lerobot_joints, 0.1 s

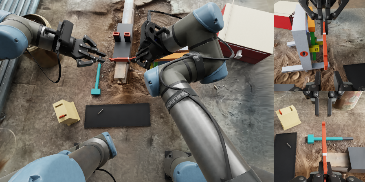R joints -65 -85 -113 -52 127 302, 440 -4 307, 0 68 -73, 100 0 0, 6. L joints -60 -84 -105 -113 46 133, 440 132 311, -1 -81 -58, -100 0 1, 24. Camera 159 -57 831, 27 6 -96, 8 -100 -4
{"right_j1.pos": -64.6, "right_j2.pos": -84.8, "right_j3.pos": -113.3, "right_j4.pos": -51.8, "right_j5.pos": 127.4, "right_j6.pos": 302.4, "right_grip.pos": 7, "left_j1.pos": -60.4, "left_j2.pos": -84.4, "left_j3.pos": -105.3, "left_j4.pos": -113.2, "left_j5.pos": 45.6, "left_j6.pos": 132.7, "left_grip.pos": 27}

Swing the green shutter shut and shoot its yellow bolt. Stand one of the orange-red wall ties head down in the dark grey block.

{"right_j1.pos": -64.4, "right_j2.pos": -85.5, "right_j3.pos": -111.9, "right_j4.pos": -52.4, "right_j5.pos": 125.4, "right_j6.pos": 295.7, "right_grip.pos": 0, "left_j1.pos": -59.8, "left_j2.pos": -84.5, "left_j3.pos": -104.6, "left_j4.pos": -114.2, "left_j5.pos": 45.9, "left_j6.pos": 133.4, "left_grip.pos": 28}
